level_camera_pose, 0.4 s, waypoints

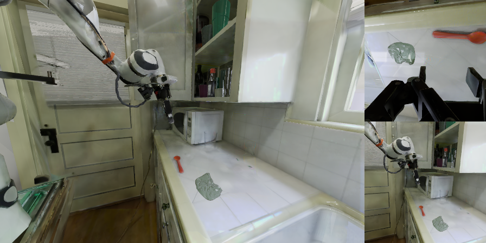R -53 108 552, 29 94 -18, -14 23 96, 58. Camera 353, 0 19 98, 100 -1 0
R487527388529594482486523596058

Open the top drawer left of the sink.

R461563377528580447485558580058
